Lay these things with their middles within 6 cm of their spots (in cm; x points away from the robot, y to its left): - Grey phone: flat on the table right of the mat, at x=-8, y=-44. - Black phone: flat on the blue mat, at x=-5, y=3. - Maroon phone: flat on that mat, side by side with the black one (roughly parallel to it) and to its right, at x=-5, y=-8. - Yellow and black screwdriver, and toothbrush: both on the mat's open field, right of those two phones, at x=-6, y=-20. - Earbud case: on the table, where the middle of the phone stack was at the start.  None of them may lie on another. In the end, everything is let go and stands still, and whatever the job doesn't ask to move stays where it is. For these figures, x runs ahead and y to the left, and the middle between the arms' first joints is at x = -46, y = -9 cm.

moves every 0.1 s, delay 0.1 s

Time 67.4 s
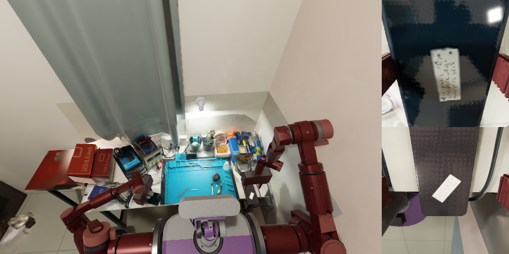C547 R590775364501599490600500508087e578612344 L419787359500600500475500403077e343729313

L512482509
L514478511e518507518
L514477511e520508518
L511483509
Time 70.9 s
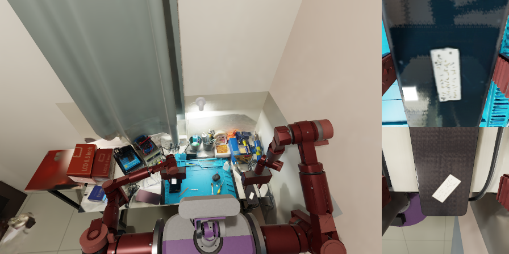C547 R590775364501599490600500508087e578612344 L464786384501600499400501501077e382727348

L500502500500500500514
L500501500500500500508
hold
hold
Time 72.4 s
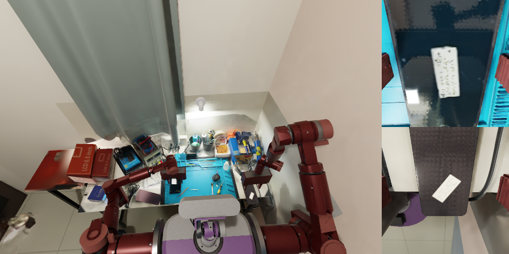C547 R590775364501599490600500508087e578612344 L464786383500600499400500501085e382727348

L486481492500488500500
L480481489500481500500
L473485486500476500500
L468490483499473501500
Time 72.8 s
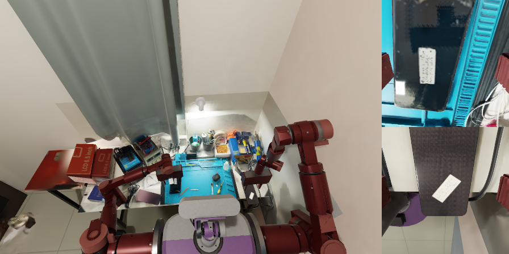C547 R590775364501599490600500508087e578612344 L457777380501600499403501478085e376726346

L466494482499472501500
L466495482500471500500
L466498481499471500500
L466500481499472501500e478515472
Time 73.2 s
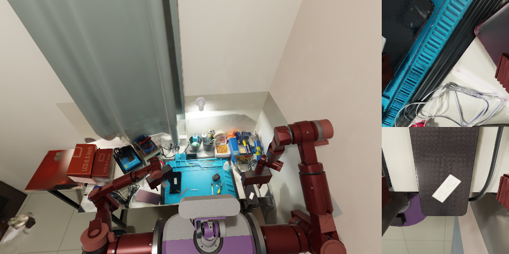C547 R590775364501599490600500508087e578612344 L445774372500600499419500442085e367729338

L466501481499471501500e480516470
L466502481499471500500
L470503484500476500500
L475503486500479501500
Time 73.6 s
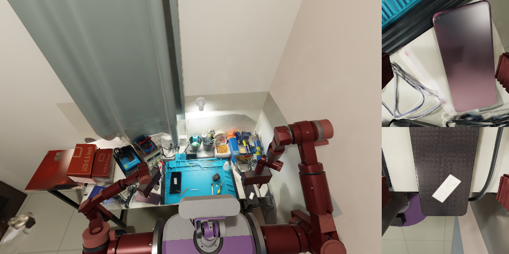C547 R590775364501599490600500508087e578612344 L429775363501600497456498410085e357735325

L483502490499485501500e493509482
L489502494499492500500e498509488
L496501497500496500500
hold
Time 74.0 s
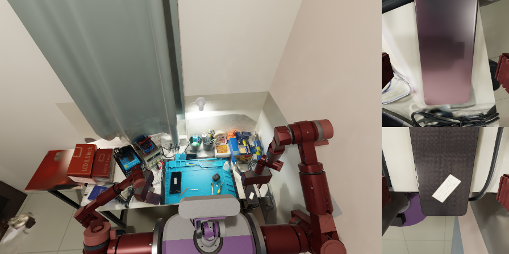C547 R590775364501599490600500508087e578612344 L422775359500600497475497403085e353738317

hold
hold
L498504500
L496508500
L494514500501501500500
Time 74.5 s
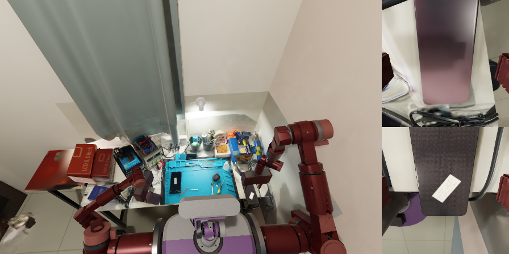C547 R590775364501599490600500508087e578612344 L422776359500600497475497403085e353738316

L492519501
L492522501501500500500e496509481
L493523500e497511480
L496519499
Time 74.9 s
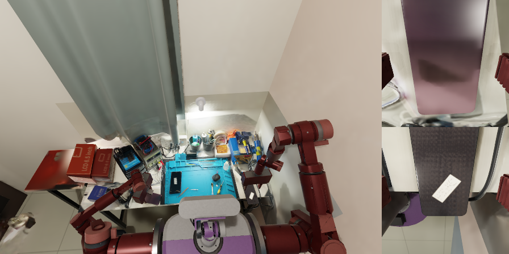C547 R590775364501599490600500508087e578612344 L419783359500600499474499403085e351740310

L499513500
L499508499
L500505499
L500503500501500500469e503506495
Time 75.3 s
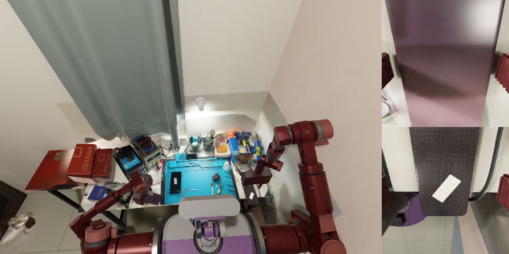C547 R590775364501599490600500508087e578612344 L418789359501600499474499403085e350742307

L500501500501500500469e503505496
L500500499500500500482
L500500500500500500482
L500500500500500500482
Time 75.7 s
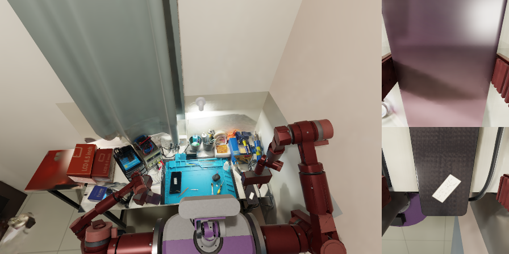C547 R590775364501599490600500508087e578612344 L418790359500600500474500403072e351743306

L502497500
L504495501
L509488504
L513482506
L515478508e520506520
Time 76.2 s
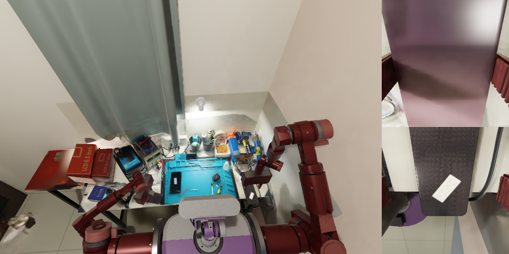C547 R590775364501599490600500508087e578612344 L419788360500600499474499403072e352743308

L515477509e522505521
L513483506
L508489504
L503495503
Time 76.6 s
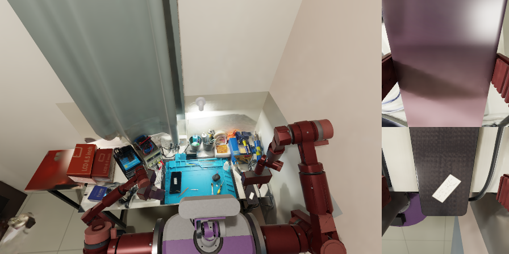C547 R590775364501599490600500508087e578612344 L426779363500600499474500403072e360744317

L501498501
hold
hold
L507500502500503500490
L515499503500506500490
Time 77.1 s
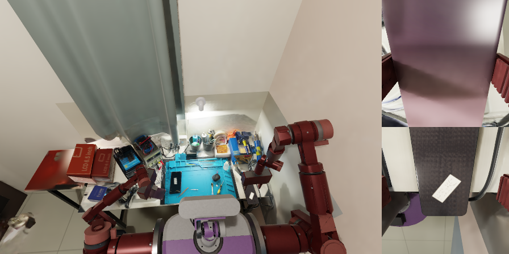C547 R590775364501599490600500508087e578612344 L426778364500600500473500404072e362744319

L531497506500513500490
L543496508500518500490
L555496511500522500490
L562496512500526500490
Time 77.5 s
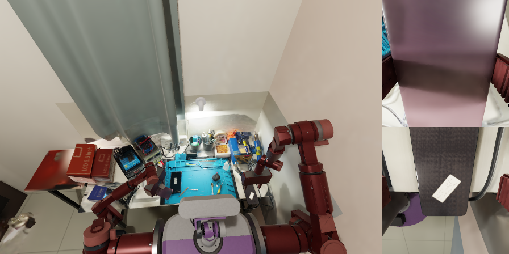C547 R590775364501599490600500508087e578612344 L441777367500600499453499412072e372743329

L565496513500526499490
L564498513500526499490
L564499512501526500490
L564499512501526500490
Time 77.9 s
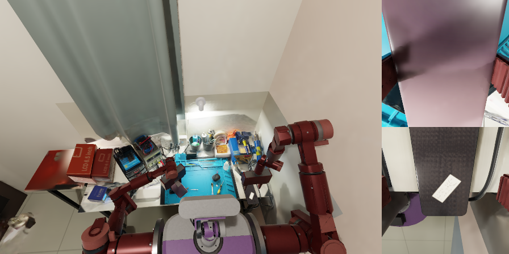C547 R590775364501599490600500508087e578612344 L469776374501600499422500438072e392737344

L564501512500526500490
L564502512500526500490
L560505511500524500490
L555508510501521500490
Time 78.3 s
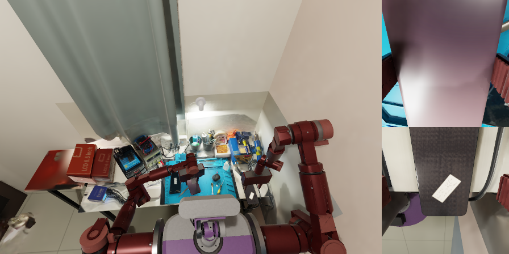C547 R590775364501599490600500508087e578612344 L496778380500600499403500474072e413729353

L540513507501515500490
L527517504500511500490
L513518502500506500490e509494502
L504517500e500496502
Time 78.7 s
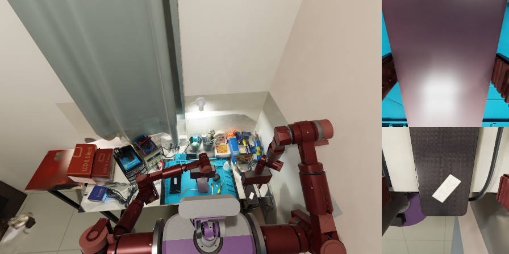C547 R590775364501599490600500508087e578612344 L511784383501600499400501496072e426725354

L500511501
L499506500
L500503500500500500514
L500501500500500500509
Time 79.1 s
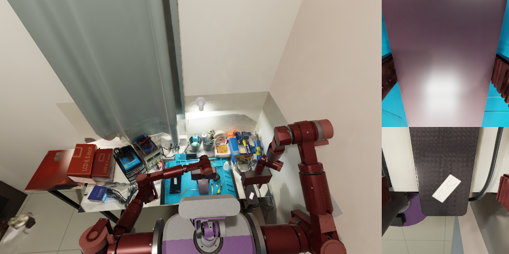C547 R590775364501599490600500508087e578612344 L512788383501600500400501496076e426724354

hold
hold
hold
hold
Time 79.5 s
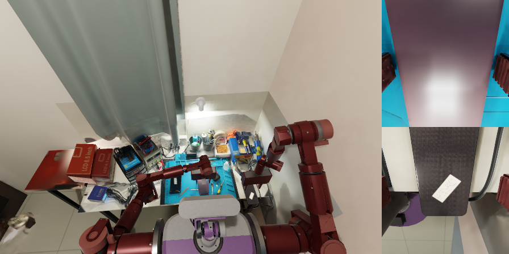C547 R590775364501599490600500508087e578612344 L512788383501600500400501496081e426724354

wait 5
L500496500
L500492500
L502486500500496500500
L503481501500492500500
L507480502500484499500
L510482502500477498500e505488505
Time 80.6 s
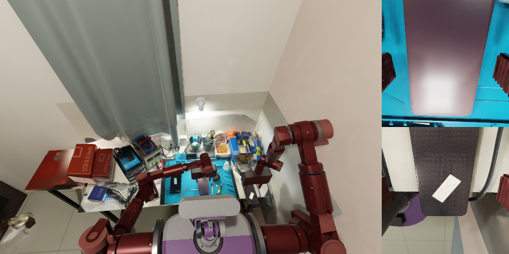C547 R590775364501599490600500508087e578612344 L512782384501600500401501485081e427722355

L512485502501473498485e506489504
L513486504501470498485
L514487502500470497495
L513488502500469497500
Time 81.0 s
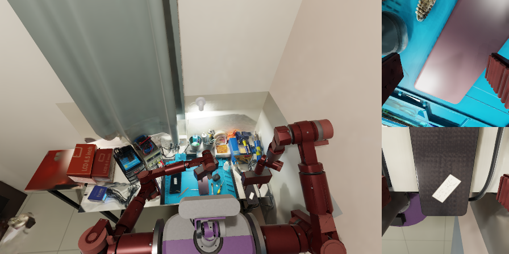C547 R590775364501599490600500508087e578612344 L518775385504600502417504444067e431719356

L513490503499469497500
L514492503499470497500e508490502
L514496502499469497500e506490503
L513499504499469497500
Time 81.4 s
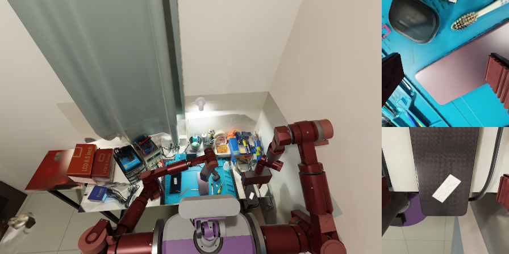C547 R590775364501599490600500508087e578612344 L523771386507600503454506411067e435718356

L513503503498470497500
L513505502498470497500
L513505502498469497500e506498499
L513506502498469497500e505495500
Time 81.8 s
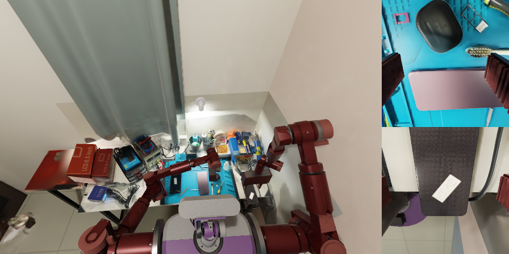C547 R590775364501599490600500508087e578612344 L529773388510599504502504400067e439718354

L511505503498473497500
L511504502498477497500
L508503501499484498500
L504502500499490499500e499492504
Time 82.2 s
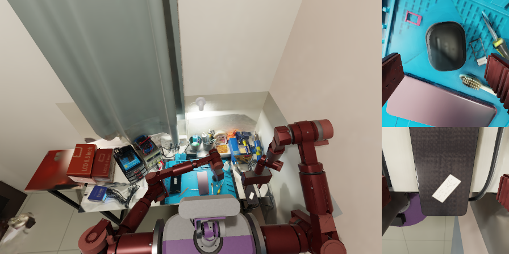C547 R590775364501599490600500508087e578612344 L533775389512599506541501409067e441718354

L502501500499495499500e497491505
L500499502
hold
hold
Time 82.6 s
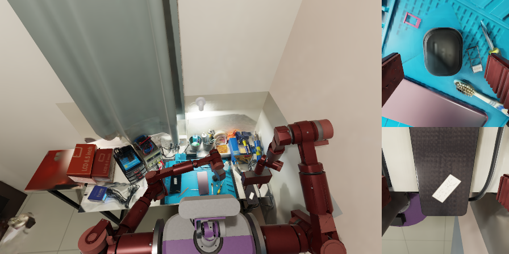C547 R590775364501599490600500508087e578612344 L535775389513599506547499412067e441717354

hold
L500505500
L500509501500498500500
L500516501
L501522501500497500500e498500501
L501522501e498498502
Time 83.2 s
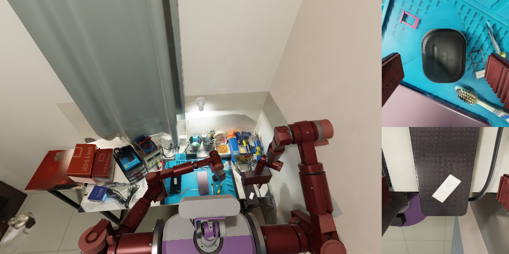C547 R590775364501599490600500508087e578612344 L535780389513599506549499413067e441718354

L501518502
L501512501
L500507500
L500503500500500500462
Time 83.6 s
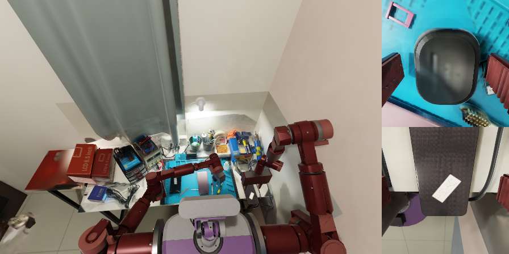C547 R590775364501599490600500508087e578612344 L535787390513599506550499414067e441718354

L500501500500500500462e499494503
L501500500500500500483e499494503
L500499501500500500483
L500500500500500500483
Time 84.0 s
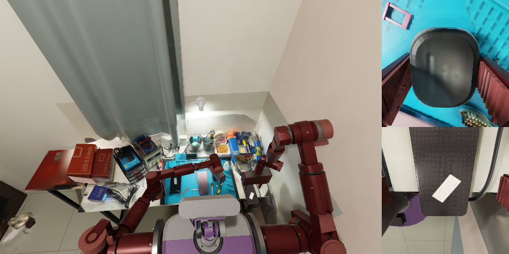C547 R590775364501599490600500508087e578612344 L535787390513599506550499413046e441717354

L500498500
L500494500
L498487499
L496482499
L494479499e492483510
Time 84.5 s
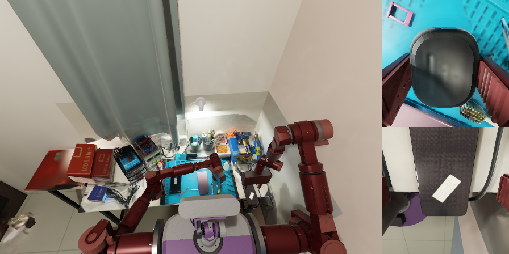C547 R590775364501599490600500508087e578612344 L535784389512599506550499413046e440716355

L493478498e490481511
L494483500
L495489499
L497495499
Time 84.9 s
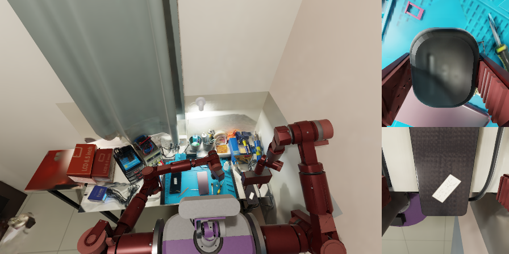C547 R590775364501599490600500508087e578612344 L532776389512599506550499413046e437711358

L499498501
hold
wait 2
L493500498500502500490
L486499496500504501490
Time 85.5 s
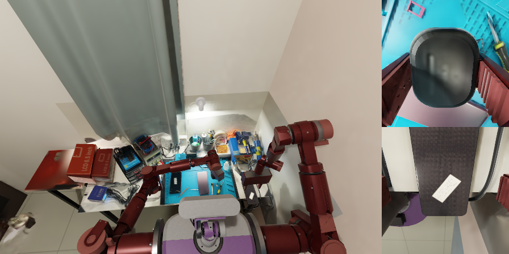C547 R590775364501599490600500508087e578612344 L531775388512599506550499413046e434710359

L470499494500509501490
L457499491500513501490
L445500490500515501490
L439499487500518501490
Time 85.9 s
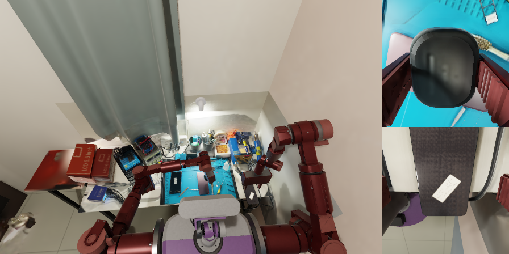C547 R590775364501599490600500508087e578612344 L517775384512599505535500406046e420712360

L436499487500518501490
L436500487499518501490
L436502487499518500490
L436502487500517500490
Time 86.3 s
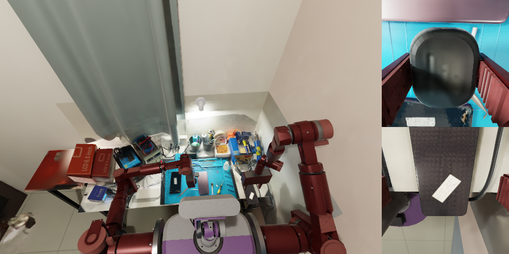C547 R590775364501599490600500508087e578612344 L490774377512599501505500400046e394715358

L436502487500517500490
L436502487499518500490
L436504486499518500490e446510468
L436505486500517500490e448511462
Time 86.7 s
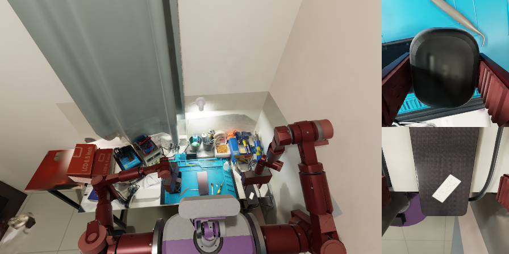C547 R590775364501599490600500508087e578612344 L463775371512599497476500403046e369716347

L437508485499517500490
L437510486499517500490
L440511487499516499490
L443512487499515499490e461502453
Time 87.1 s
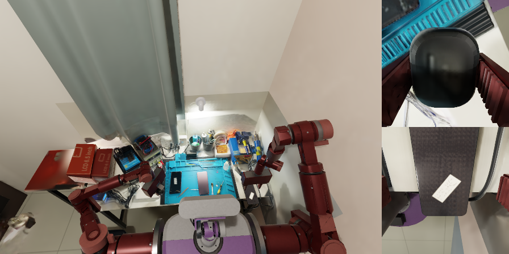C547 R590775364501599490600500508087e578612344 L436778364511599493450499414046e349718330

L456514490500511500490e474506461
L469517491499507500490
L484515495499504499490
L494514498
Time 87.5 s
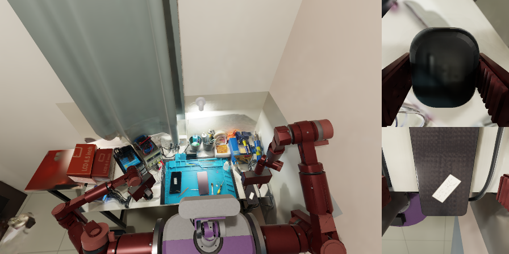C547 R590775364501599490600500508087e578612344 L420784359511599491436500423046e338718315

L498511499
L499507500e503511496
L500503500500500500519e503510497
L501501499500500500519
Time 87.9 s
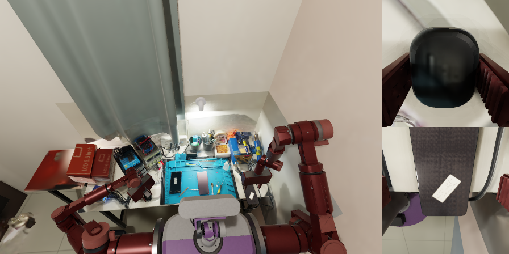C547 R590775364501599490600500508087e578612344 L418788359511599490436500423052e338720312

L500500500500500500506
hold
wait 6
L500496500
L500492501
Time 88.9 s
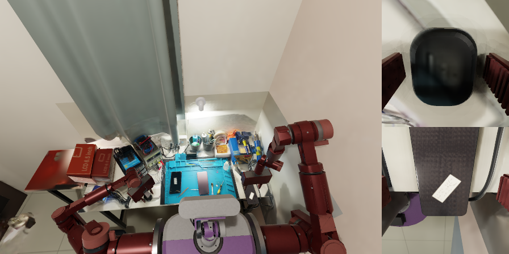C547 R590775364501599490600500508087e578612344 L418788359511599490436500423064e338721312

L499480501
L499468501
L499463502501500500527e503499507
L499462502501500500527e505501508
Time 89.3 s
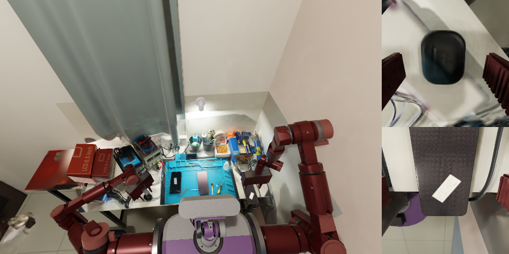C547 R590775364501599490600500508087e578612344 L418778359511599490436500423074e338719314

L500473500500500500507
L501482500
L500491501
L500498501
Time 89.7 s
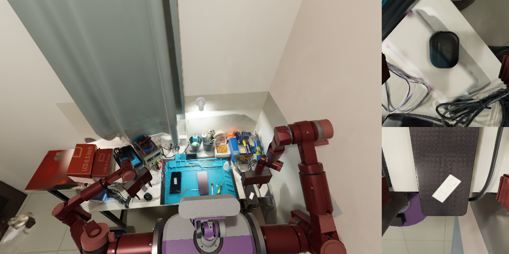C547 R590775364501599490600500508087e578612344 L418768359511599491436500423091e339718316

hold
hold
hold
hold
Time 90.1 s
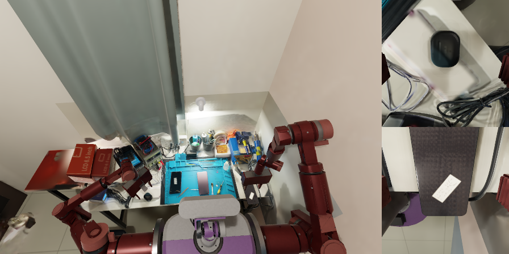C547 R590775364501599490600500508087e578612344 L418767359511599491436500423091e339718317

hold
hold
hold
hold
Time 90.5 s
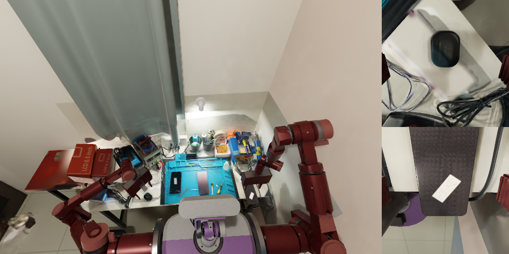C547 R590775364501599490600500508087e578612344 L418767359511599491436500423091e339718317

hold
hold
hold
hold
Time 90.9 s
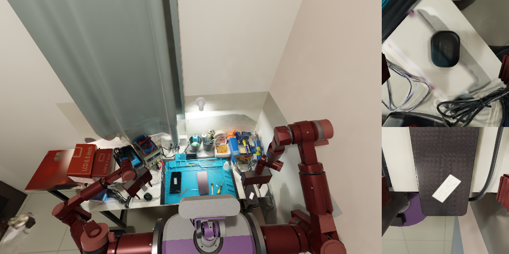C547 R590775364501599490600500508087e578612344 L418767359511599491436500423091e339718317

done
